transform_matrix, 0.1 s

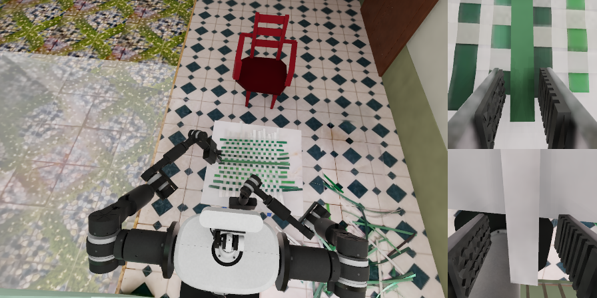R 327 -74 14, 0 0 -100, 6 -100 0, 44. L 631 83 23, -4 -53 -85, -100 -4 7, 23. Camera -126 18 1465, 50 3 -87, 9 -100 3
right matrix: 0.998 0.059 0.002 0.327 0.059 -0.998 -0.002 -0.074 0.002 0.002 -1.000 0.014; gripper: 0.044
left matrix: 0.072 -0.997 -0.038 0.631 -0.848 -0.041 -0.528 0.083 0.524 0.071 -0.849 0.023; gripper: 0.023

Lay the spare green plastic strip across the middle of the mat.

right matrix: 0.998 0.058 0.003 0.328 0.058 -0.998 -0.002 -0.074 0.002 0.002 -1.000 0.014; gripper: 0.045
left matrix: 0.071 -0.997 -0.038 0.631 -0.848 -0.040 -0.528 0.083 0.525 0.070 -0.848 0.023; gripper: 0.036
